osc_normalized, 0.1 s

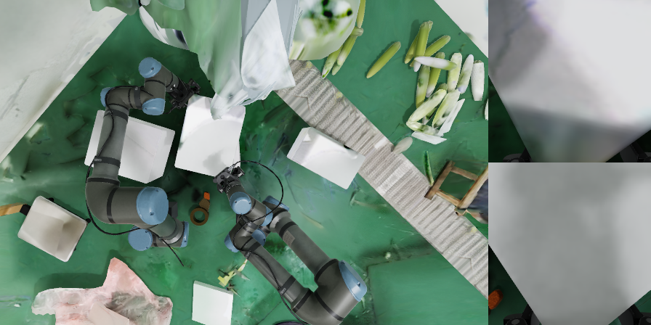R 276 -132 359, 25 23 -94, 65 -76 -1, 70. L 620 30 350, -27 -34 -90, -70 71 -6, 73. Camera 452 -213 1565, -10 0 -99, 1 -100 0

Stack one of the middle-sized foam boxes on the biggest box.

[-0.003, -0.001, 0.001, 0.000, 0.000, 0.000, -0.60, 0.002, 0.002, 0.001, 0.000, 0.000, 0.000, -0.60]
